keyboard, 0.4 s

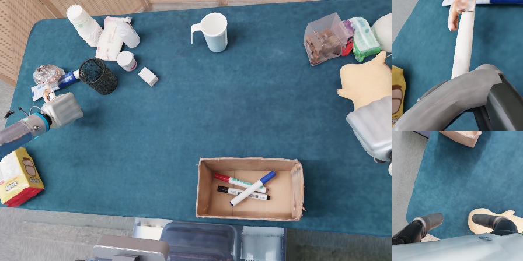R 227 621 148, 3 99 -10, -37 10 93, 43, tips -14 94 121, -31 131 144, -34 76 91, -46 75 79, -60 76 58. L -582 800 315, -61 79 6, 67 47 57, 16, tips 0 98 109, 20 123 138, 25 79 87, 42 76 78, 55 79 64. Camera 859, -18 94 29, 98 18 0

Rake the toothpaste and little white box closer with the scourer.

R> z5 L> d5 r26 s10 x16
